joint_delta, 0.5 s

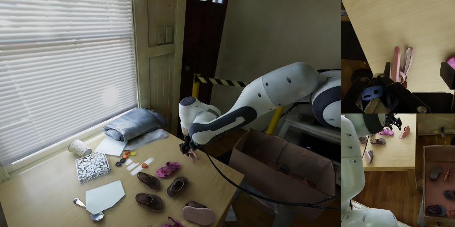R joints 26 58 -4 -75 -13 130 33, 678 239 111, 3 -23 -97, -1 97 -23, 74. Camera 176 702 754, 73 -45 -52, -51 -86 3

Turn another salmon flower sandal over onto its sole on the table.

R505513484519497484525499
